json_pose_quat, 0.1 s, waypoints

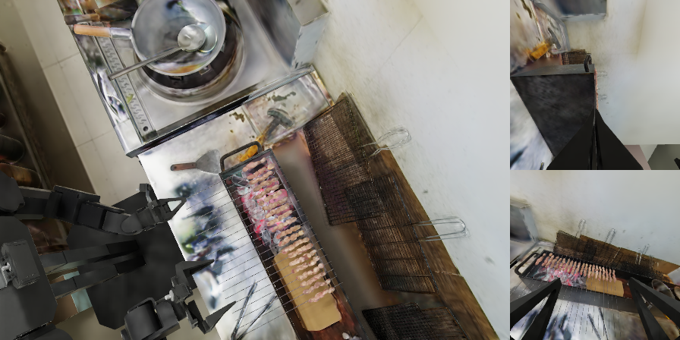R 428 -226 534, 94 -2 -33, 8 -95 29, 99. L 384 21 256, 100 0 -1, 1 -5 100, 1. Camera 561 -148 1289, 7 15 -99, 89 -45 -1
{"right": {"position": [0.428, -0.226, 0.534], "rotation": [0.097, 0.806, 0.120, 0.571], "gripper": 0.099}, "left": {"position": [0.384, 0.021, 0.256], "rotation": [0.487, 0.515, 0.489, 0.508], "gripper": 0.001}}

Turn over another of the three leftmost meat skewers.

{"left": {"position": [0.386, 0.020, 0.274], "rotation": [0.496, 0.508, 0.488, 0.508], "gripper": 0.000}}
